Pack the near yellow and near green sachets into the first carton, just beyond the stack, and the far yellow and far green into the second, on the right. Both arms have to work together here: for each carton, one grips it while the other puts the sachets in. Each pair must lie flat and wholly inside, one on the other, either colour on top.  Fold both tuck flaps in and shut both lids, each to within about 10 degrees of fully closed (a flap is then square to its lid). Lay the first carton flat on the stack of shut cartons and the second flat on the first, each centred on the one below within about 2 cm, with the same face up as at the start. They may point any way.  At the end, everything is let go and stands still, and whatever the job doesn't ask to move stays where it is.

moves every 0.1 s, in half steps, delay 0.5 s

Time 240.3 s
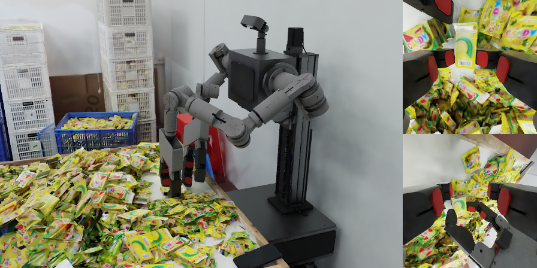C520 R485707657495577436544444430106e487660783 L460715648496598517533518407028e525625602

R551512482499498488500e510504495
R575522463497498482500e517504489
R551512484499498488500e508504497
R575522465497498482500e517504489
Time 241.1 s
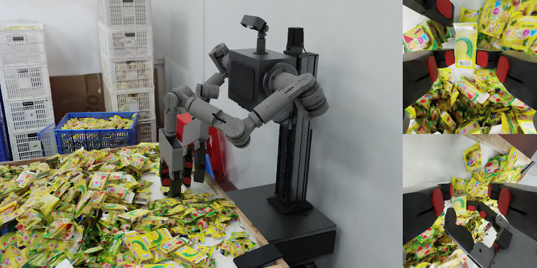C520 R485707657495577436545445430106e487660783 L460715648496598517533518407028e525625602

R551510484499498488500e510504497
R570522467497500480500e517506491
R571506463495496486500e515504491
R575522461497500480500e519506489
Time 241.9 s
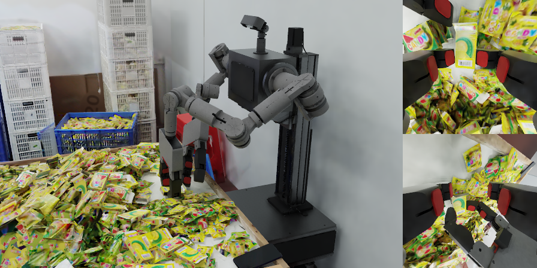C520 R485707657494577436546445430106e487660783 L460715648496598517533518407028e525625602

R553512482499498488500e511504493
R579522463498500478500e517506487
R553512482499500486500e510504495
R579522465498500478500e517506489
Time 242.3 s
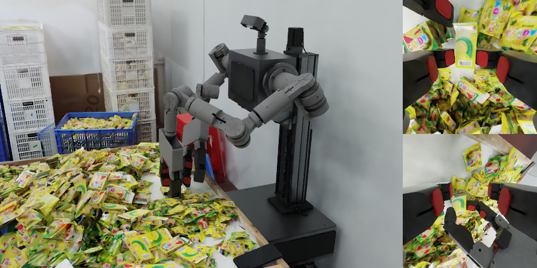C520 R485707657494577436546445430106e487660783 L460715648496598517533518407028e525625602

R553510484499498486500e510504495
R581522465498500478500e517506489
R553510484499498488500e510504497
R574522467497502480500e517506489
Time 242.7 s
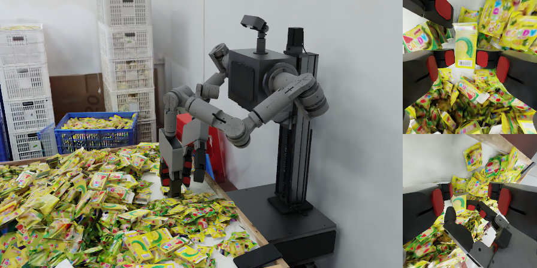C520 R484707657494577436547446430106e487660783 L460715648496598517533518407028e525625602

R573506463495498486500e515506491
R583522460496500478500e519506487
R553510482497498488500e510506497
R573522463497502480500e519506489
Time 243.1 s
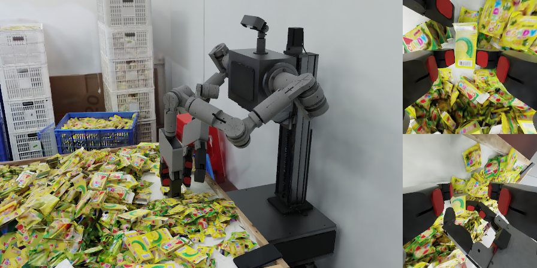C520 R485707657495577436547446430106e487660783 L460715648496598517533518407028e525625602

R553514482499500486500e511504493
R579524463498500478500e519506489
R553512482499498486500e525510492
R591520460498500478500e536512478
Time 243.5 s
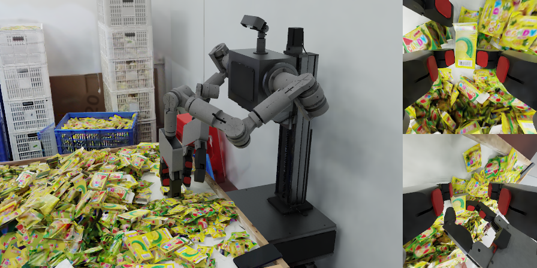C520 R485707657494577436547446430106e487660783 L460715648496598517533518407028e525625602

R500500500500500500500
R500500500500500500500
R487494513502498506500
R492496505
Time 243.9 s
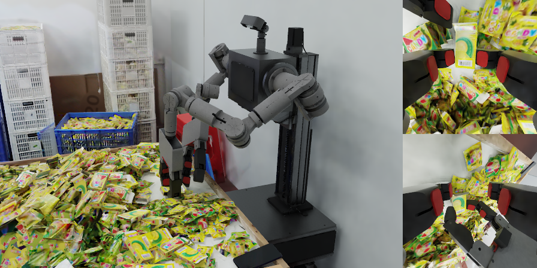C520 R484707657494577436547446430106e487660783 L460715648496598517533518407028e525625602

hold
hold
hold
R508498501
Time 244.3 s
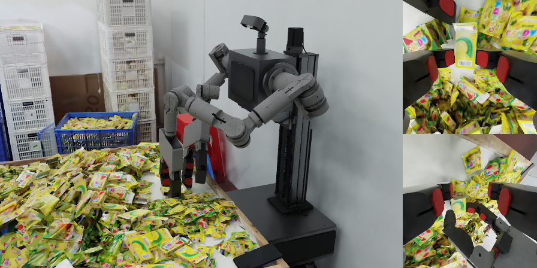C520 R484706658494577436548446431106e488660783 L460715648496598517533518407028e525625602

R516496499
R520496497
R522494498
R519490491500506494500
R517486485501508490500
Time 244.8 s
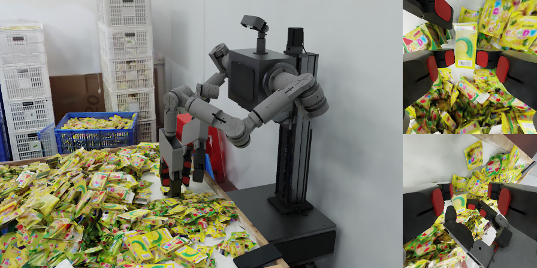C520 R483706658493577436548447430106e488660783 L460715648496598517533518407028e525625602

R515484481501510490500
R515484479501510488500
R511490489500506494500
R504496496
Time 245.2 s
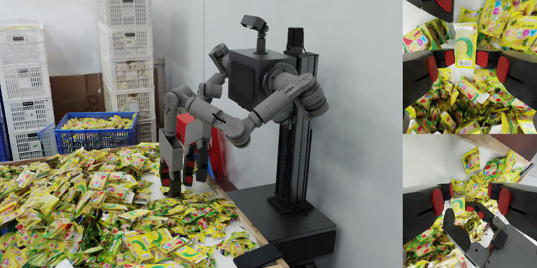C520 R487705658493577437547446430106e489660781 L460715648496598517533518407028e525625602

hold
hold
hold
hold
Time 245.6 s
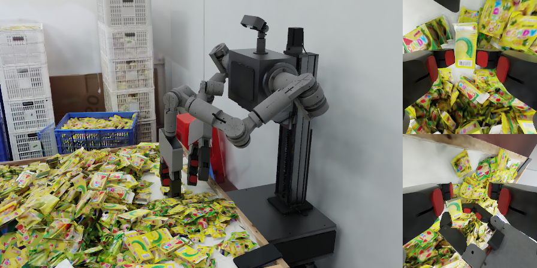C520 R490702654495578437538444427106e492658776 L460715648496598517533518407028e525625602

R489502491501512486500
R479506483500522472500
R477506478500526470500
R475506478500526470500
R477506478500524470500e485482491
R479506479500524472500e480480493
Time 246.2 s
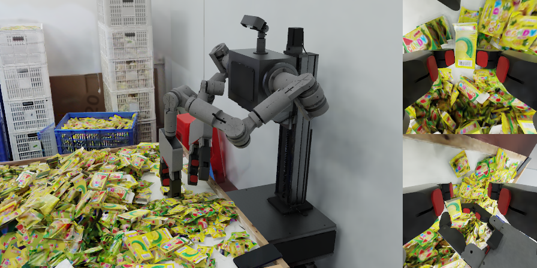C520 R490702654495578438535443426106e492658775 L460715648496598517533518407028e525625602

R485512487501516482500
R494518494501508490500
R498516500
R498512502
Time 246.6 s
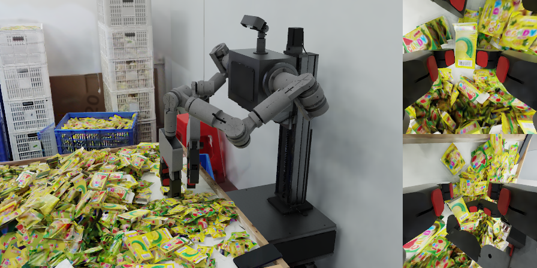C520 R484704650500579439507439421106e493656772 L460715648496598517533518407028e525625602

R500500500500500500500
R500500500500500500500
R496496494
hold
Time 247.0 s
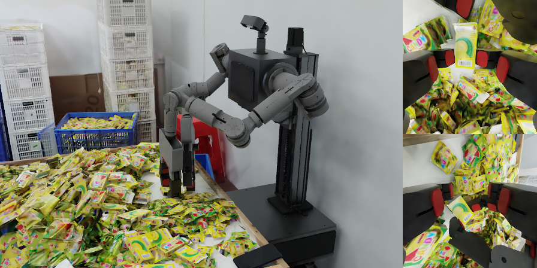C520 R481705647503579439492439421106e491653771 L460715647496598517533518407028e525625602

hold
hold
R502492500
R506488500
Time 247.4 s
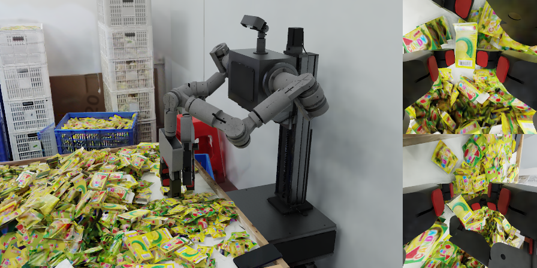C520 R481705648503579439492439421106e490653771 L460715648496598517533518407028e525625602

R506486502
R504486502
R502492500
Re490496503
Re492498505
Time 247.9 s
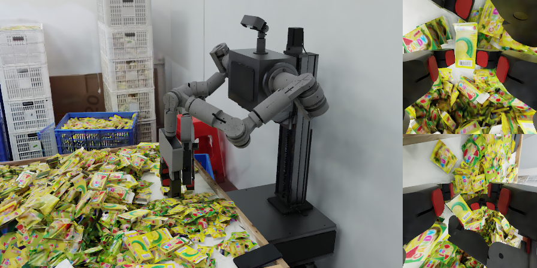C520 R481704647502579438492439422106e490653771 L460715648496598517533518407028e525625602

hold
hold
hold
R513502509502488506500
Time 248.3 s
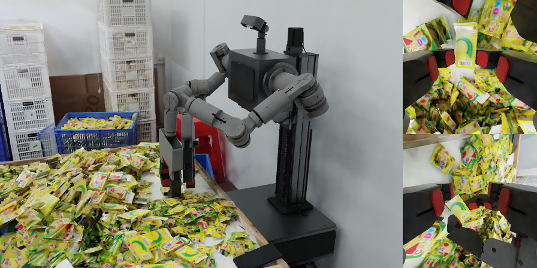C520 R482701647502579438492438422106e490653770 L460715648496598517533518407028e525625602

R529506518503478512500
R533508518503476512500
R531508518503476512500
R523510514504484506500
R520514507502492500500
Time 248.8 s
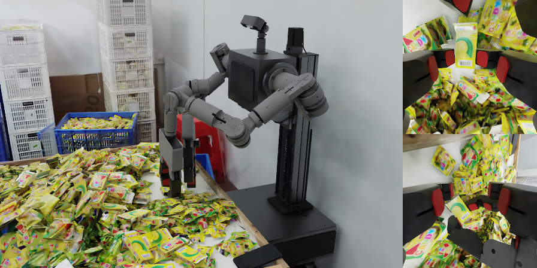C520 R482701648503579438494439421106e489652771 L460715648496598517533518407028e525625602

R516518505
R512518503500498496500
R506512500
hold
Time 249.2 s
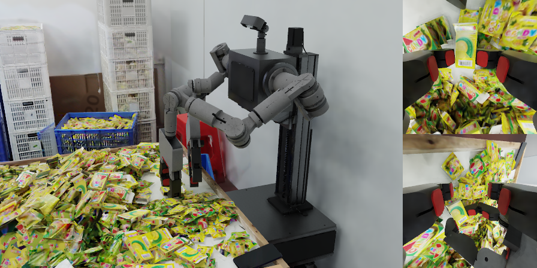C520 R489702651506580441512440421106e488652772 L460715648496598517533518407028e525625602

hold
hold
hold
R502502502500490500500
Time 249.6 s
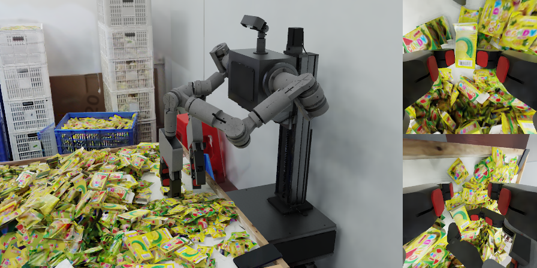C520 R491706653509581442514441420106e488653773 L460715648496598517533518407028e525625602

R504506502500478500500
R504508502500474498500
R504506500500474498500
R498502500500486500500
R490500501
R490500503
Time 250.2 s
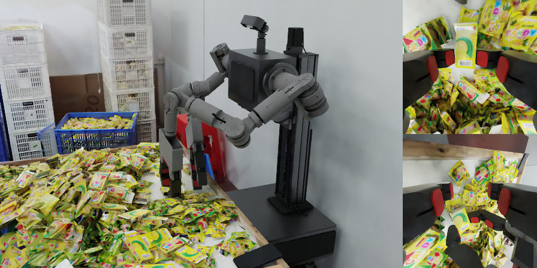C520 R492707653513581443518442421106e487653773 L460715648496598517533518407028e525625602

R490500503
R488500503
R488500503e506502496
R488500503e508504495
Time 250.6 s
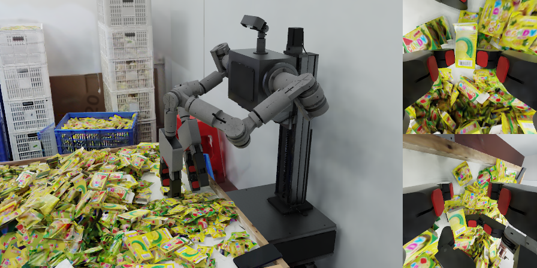C520 R492709653521581445529442424106e483649772 L460715648496598517533518407028e525625602

R490500505
R494500504
R496500502
hold
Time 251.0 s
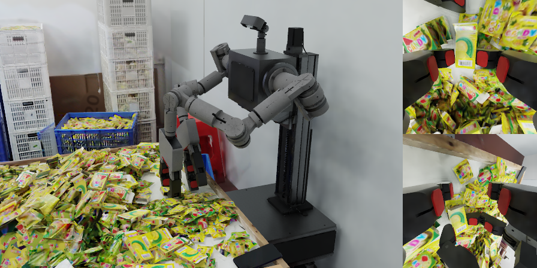C520 R490708654521581445528441424106e482649773 L460715648496598517533518407028e525625602

hold
L498500500
L494500500
L494498504
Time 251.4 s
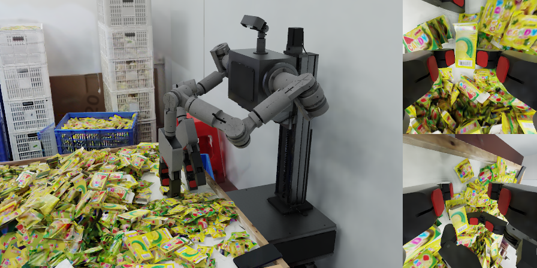C520 R489708655522581445528441424106e483649773 L460715648495598518534518408028e525625602

L496498506
L498498504
hold
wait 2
R504490500498502506500
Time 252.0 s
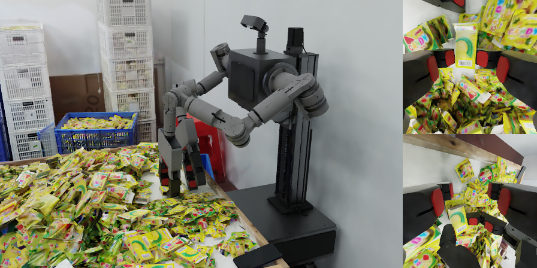C520 R489708655522581445528441424106e483649773 L459715648495598518533518407028e525625602

R508480501495504512500
R502484494493506516500
R495488488493510520500
R489492479488512523500
R482498477488514525500
R487504483491510517500
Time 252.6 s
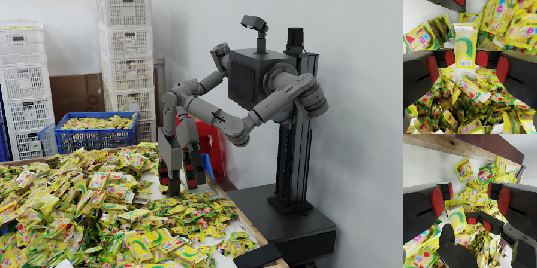C520 R489706654518581444530441425106e484650773 L459714649495598518533518407028e525624603

R493508489493506510500
R496514498498504504500
R500514502
R500512502
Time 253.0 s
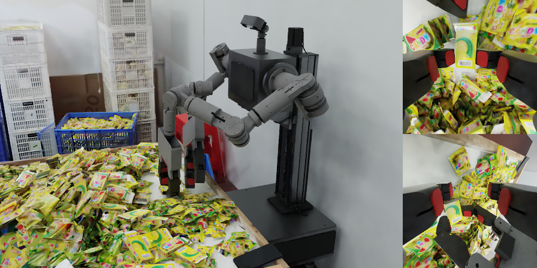C520 R486704651501578438534441426106e488656776 L459714649495598518533518407028e525624603

R500510504
R502508504
R502508504
R500506502
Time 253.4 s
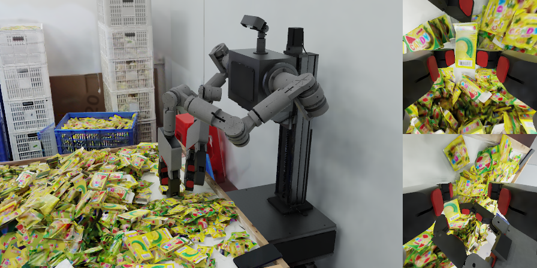C520 R486706649493575435535441428106e492659778 L459714649495598518533518407028e525624603

hold
hold
hold
hold
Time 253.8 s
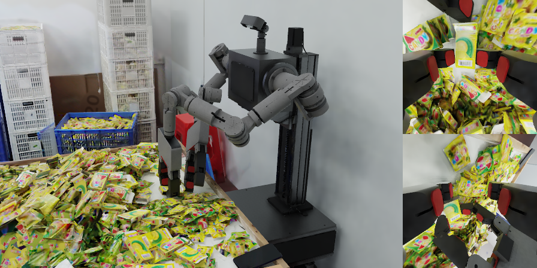C520 R486707649493575434535440428106e492660779 L459714648495598517533518407028e525624603

L498500500
L494500498
L494500500
L494500502
L494500502
L496500506
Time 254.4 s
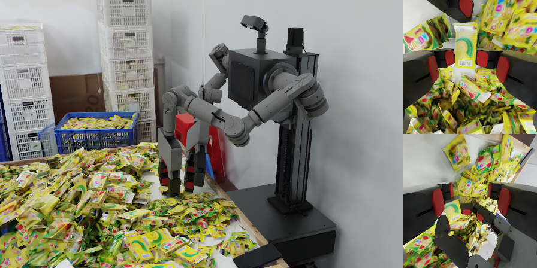C520 R486707649493575434535440428106e492661779 L459714648495598517533518407028e524624603

L498500504
hold
hold
hold
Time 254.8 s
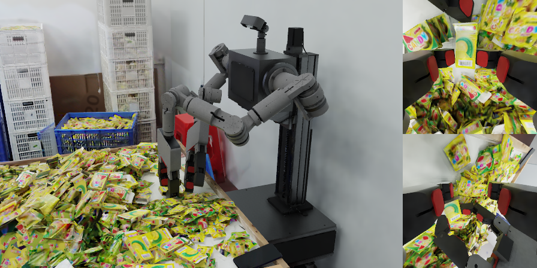C520 R486707649493574434535440428106e492661779 L459715648496598517533518407028e524624603

hold
R506502502
R510502503
R510502503
R510500503
R506494502
R502486502
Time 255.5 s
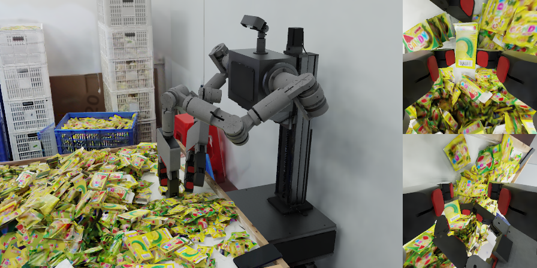C520 R485707649493574434535440428106e492661779 L458715649496598517533518407028e524623604

R502484502
R502484500
R510490507507494490500
R515498513511490479500
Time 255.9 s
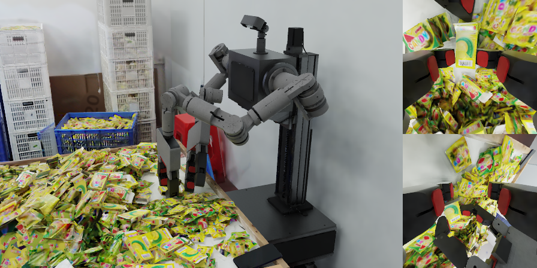C520 R487707650492575434535440428106e493661779 L458715649496598517533518407028e524623604

R519500515512488477500
R517502517512488477500
R515504513511492481500
R511508509509496485500
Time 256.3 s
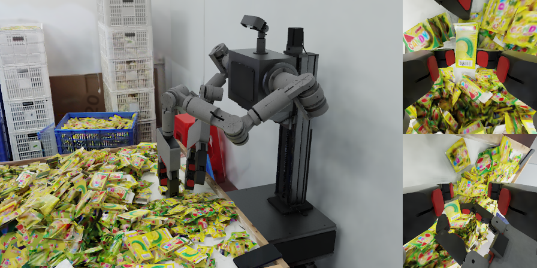C520 R487705651494576435535441427106e492659778 L458715649496598517533518407028e524623604

R512510505505498486500
R510514505503498490500
R506508502
hold
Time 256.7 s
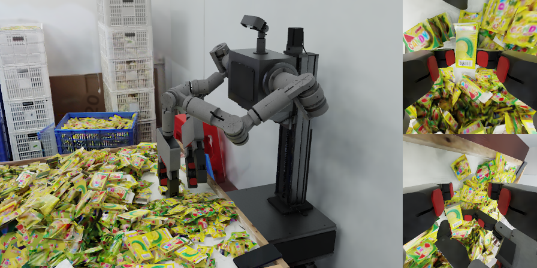C520 R490705654511581442531442425106e486653774 L458715649496598517533518407028e524623604

hold
hold
R494502498
R488502497498498498500
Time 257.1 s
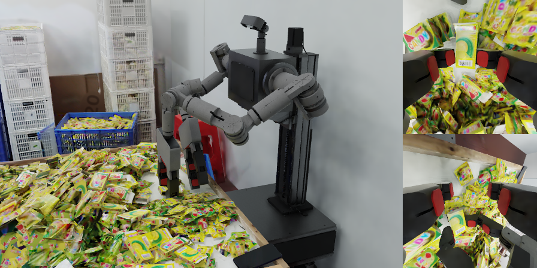C520 R492708655519582446528443423106e485650772 L458715649496598517533518407028e524623604

R488502497
R490502497
R490500497
R492500495
R492500497
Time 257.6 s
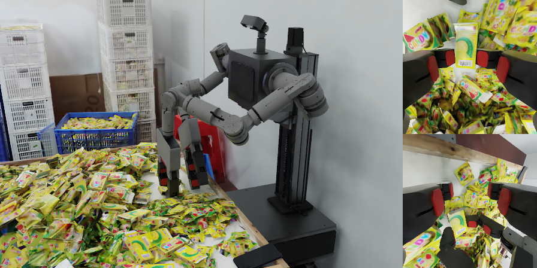C520 R491708655520582446528442423106e484650772 L458715649496598517533518407028e524623604

R492500499
R490500501
R490500501
R494500502
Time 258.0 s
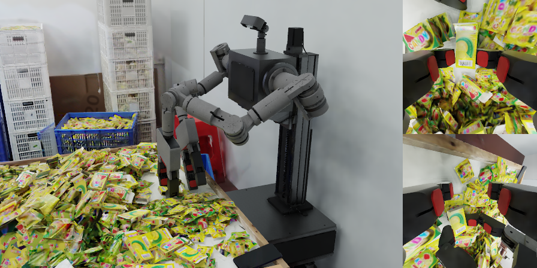C520 R489708655521581446528442424106e483649772 L458715649496598517533518407028e524623604

hold
hold
hold
R508492501498502506500
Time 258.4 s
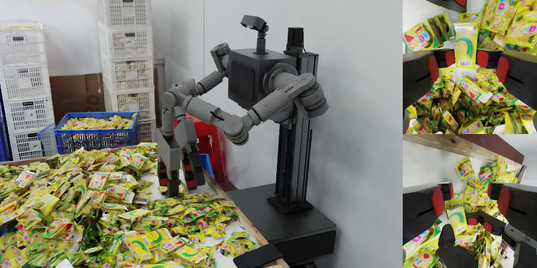C520 R488708655521581446528442424106e483648772 L458715649496598518533518407028e524623604

R514482503495502512500
R504484496493506516500
R499486490491508519500
R487490483488512523500
R480494477486514527500
R483504483491510519500
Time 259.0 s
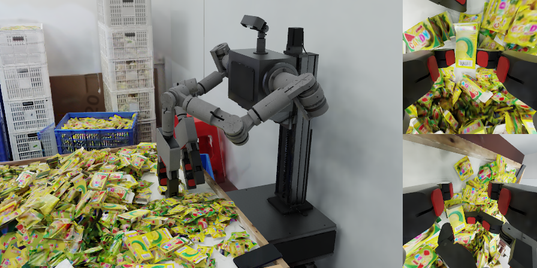C520 R488706654518581444530441425106e483650773 L458715649496598518533518408028e524623604

R489510489495506510500
R492512495498504504500
R496514500
R498512502
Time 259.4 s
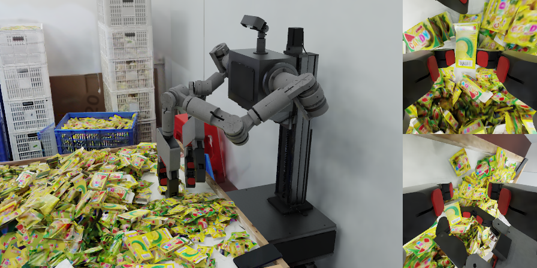C520 R487704652501578437534441427106e488655776 L458715649496598518533518407028e524623604

R498510502
R500510502
R500510502
R504506502
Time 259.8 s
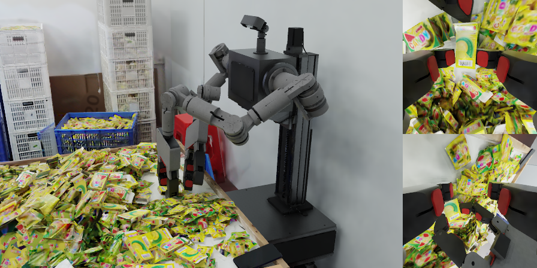C520 R485706650493575435536441428106e491659778 L458715649496598518533518407028e524623604

R508502505500498500500
R510502505
R510502503500496500500
R510500503
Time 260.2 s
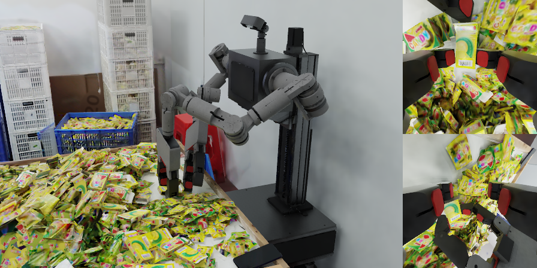C520 R484707650493575434535440428106e492660779 L458715649496598518533518407028e524623604

R510500505500498500500
R506494502
R502486500
R502484500
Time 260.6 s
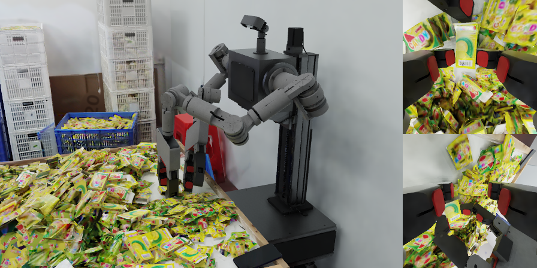C520 R485707650493574434537440429106e492661780 L458715649496598518533518407028e524623604

R502482500
R508490507505496488500
R515496511512492477500
R519498511512492475500
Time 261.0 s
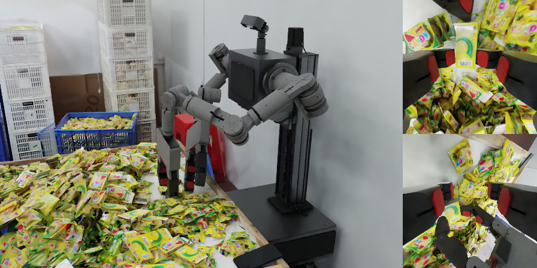C520 R486707651494575434538441429106e492661780 L458715649496598518533518407028e524623604

R515500513512494477500
R513502511509494481500
R511508509507494486500
R510512507505496490500
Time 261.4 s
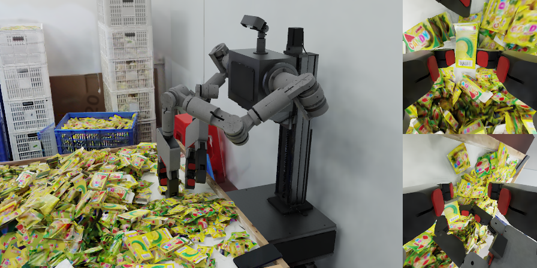C520 R487705652500577436536440428106e490658778 L458715649496598518533518407028e524623604

R508514505503498492500
R504508502
hold
hold
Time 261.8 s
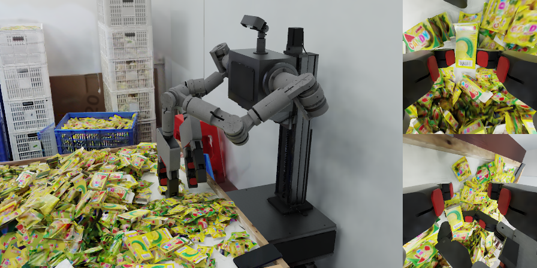C520 R490705654515580442530441425106e485652774 L458715649496598518533518407028e524623604

hold
R496488496
R491474491
R481480485496498504500
